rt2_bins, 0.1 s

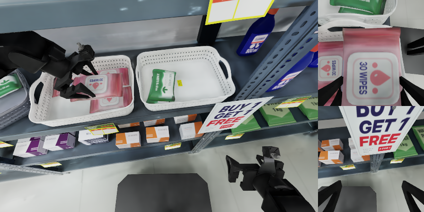R 297 -252 -20, 74 0 -67, 0 -100 0, 99. L 498 224 114, 5 -52 -85, -100 -10 0, 78. Base. Camera 219 25 466, 50 -1 -87, -1 -100 0

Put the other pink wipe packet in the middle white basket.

0 128 128 128 128 128 128 3 127 138 128 127 127 128 74 128 128 128
